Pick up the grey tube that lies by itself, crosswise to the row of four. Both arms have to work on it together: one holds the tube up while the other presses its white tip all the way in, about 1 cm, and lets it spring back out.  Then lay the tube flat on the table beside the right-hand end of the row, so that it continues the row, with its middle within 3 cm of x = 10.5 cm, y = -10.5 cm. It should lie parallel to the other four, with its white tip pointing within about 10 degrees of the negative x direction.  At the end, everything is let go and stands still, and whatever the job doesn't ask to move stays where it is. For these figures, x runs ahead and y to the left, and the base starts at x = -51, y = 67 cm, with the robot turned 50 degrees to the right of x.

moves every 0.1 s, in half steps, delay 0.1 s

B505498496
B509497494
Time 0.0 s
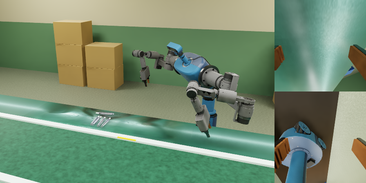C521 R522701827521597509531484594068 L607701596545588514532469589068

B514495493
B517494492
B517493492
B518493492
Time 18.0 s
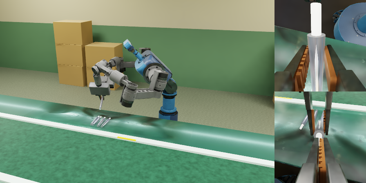C521 R435678702490551415401500512000 L434685694505587550599501489015

R500502496
R500502496
R500502496
R500502496
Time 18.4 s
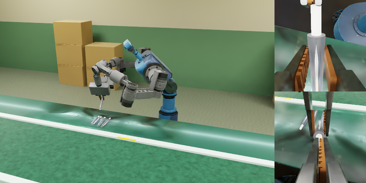C521 R435679701490551415401500512000 L434685693505587550599501489015

R498502496
R498502496
R500504496
R500504496
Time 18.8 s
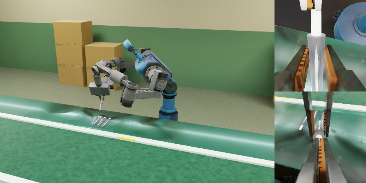C521 R435679700490551415401500512000 L434685693505587550599501489015

R498502496
R500502496
R500502496
R500502496
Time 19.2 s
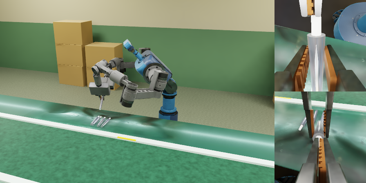C521 R434679699490551415401500512000 L434685693505587550599501489015

hold
hold
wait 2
R499492514
R503472546
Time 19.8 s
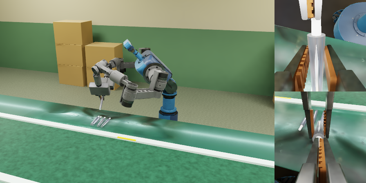C521 R435679699490551415401500511000 L434685693505587549599501489015

R507458571
R503466560
R498486526
R498496506
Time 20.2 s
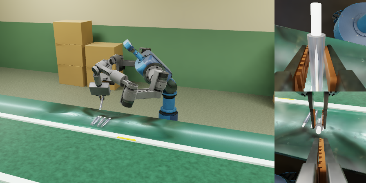C521 R435673710490551415401500512000 L434685693505587550599501489015

hold
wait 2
L492506495496500502490
L470522478486506505490
L443542458473512510490
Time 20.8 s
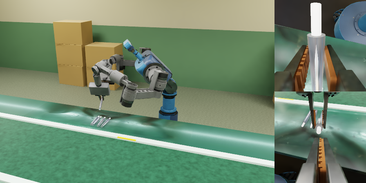C521 R435673711490551415401500512000 L432686692504588547599502488015

L428554442463514513490
L427556434457516511490
L437552433457516507490
L451542438460514505490
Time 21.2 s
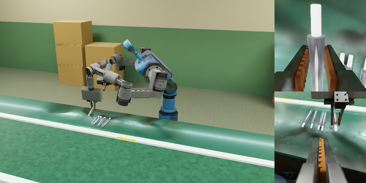C521 R435673710490551415401500512000 L417697679501598521597505476015

L466530451466510501490
L480516472480506500490
L493506491494504500490
hold
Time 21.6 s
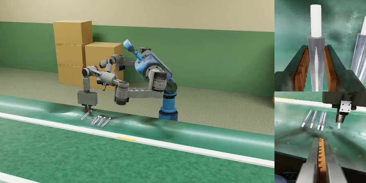C521 R435673711490551415401500512000 L411703670500600501595500468015

hold
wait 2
L500512500
L502524502502498500490
L502520502
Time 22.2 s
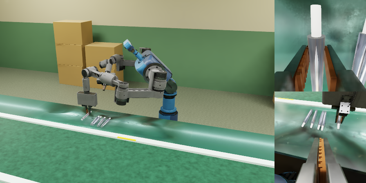C521 R435673711490551415401500512000 L411705670501600501595500468015

L500518500
L500522500
L500518500
L500512500
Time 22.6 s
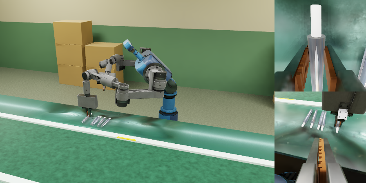C521 R435673711490551415401500512000 L411709670501600501595500468015

L500504500500500500517
L500500500500500500517
L500500500500500500506
hold
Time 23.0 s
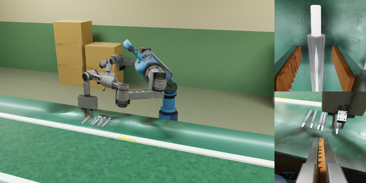C521 R435673711490551415401500512000 L412710670501600501595500468032

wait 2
R500494504500500500514 L500492500
R502488506500500500514 L500486500
R501486508500500500518 L498480500
R499486508500500500513 L500474500
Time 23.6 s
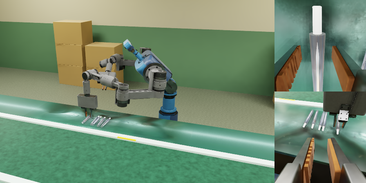C521 R436671711490551415401500511019 L411708670500600501595500469032

R499484508500500500517 L500474500500500500508
R501484508500500500514 L500474500500500500508
R499484508500500500517 L500474500500500500512
R499484508500500500514 L500474500500500500510
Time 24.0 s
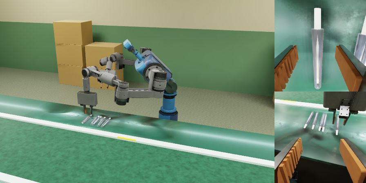C521 R436668713490551415401501511046 L411702670500600501595500469043

R501486508500500500517 L500474500500500500512
R501486508500500502514 L500474500500500500510
R499484510 L500476502500502500512
R499484510 L500476502500502500510
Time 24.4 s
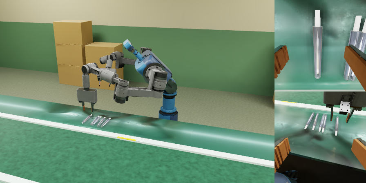C521 R436665715490551415401500511068 L411697670500600501595500469063

R500492504 L500486500
L500496500
hold
hold
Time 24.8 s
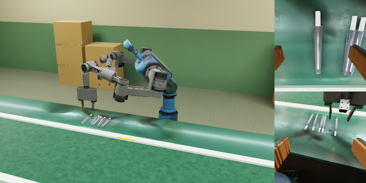C521 R436663715490551415401500511068 L411694670500600501595500469068

hold
hold
hold
hold
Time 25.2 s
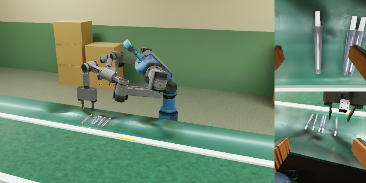C521 R436663715490551415401500511068 L411694670500600501595500468068

hold
hold
hold
hold
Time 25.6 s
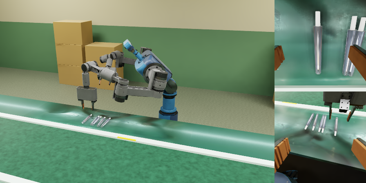C521 R436663715490551415401500511068 L411694670500600501595500468068

hold
hold
hold
hold
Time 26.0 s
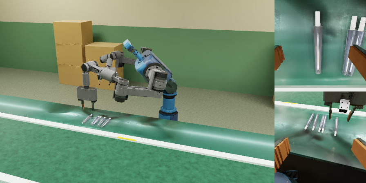C521 R436663715490551415401500511068 L411694670500600501595500468068

done
